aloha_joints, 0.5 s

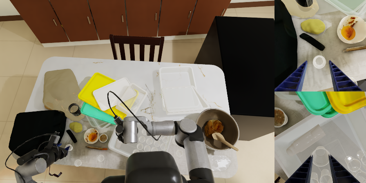R joints -78 -20 67 -96 -60 87 -38, 336 73 92, 20 16 -97, 61 -79 0, 37. L joints 17 39 40 -114 69 81 125, 288 452 97, 54 -20 -82, -34 -94 1, 52. Camera 72 7 1215, 44 -1 -90, -6 -100 -2
[0.296, 0.678, 0.695, -1.983, 1.204, 1.417, 2.179, 0.51, -1.367, -0.358, 1.164, -1.679, -1.040, 1.510, -0.662, 0.36]

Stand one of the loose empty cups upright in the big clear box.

[0.286, 0.602, 0.611, -1.884, 1.135, 1.314, 2.289, 0.50, -1.344, -0.366, 1.220, -1.617, -1.055, 1.401, -0.936, 0.33]
